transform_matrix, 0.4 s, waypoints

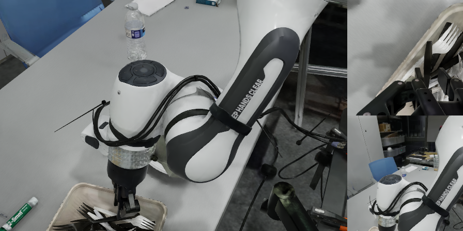R 585 288 56, 14 14 -98, -69 73 0, 30. Camera 309 618 732, 30 -65 -70, -91 -42 0
matrix: -0.712 -0.689 0.139 0.585 -0.675 0.725 0.137 0.288 -0.196 0.003 -0.981 0.056; gripper: 0.030

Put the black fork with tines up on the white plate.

matrix: -0.700 -0.702 0.136 0.585 -0.688 0.713 0.138 0.289 -0.193 0.003 -0.981 0.039; gripper: 0.022
